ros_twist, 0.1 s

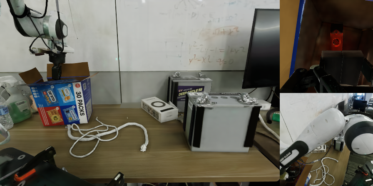R 502 486 214, -14 10 -98, 69 72 -3, 64. Camera 11 -261 424, 84 43 -33, 45 -89 -2

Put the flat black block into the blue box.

twist: {linear: {x: -0.002, y: -0.001, z: -0.147}, angular: {x: 0.00, y: 0.00, z: 0.00}}
gripper: {position: 0.023}
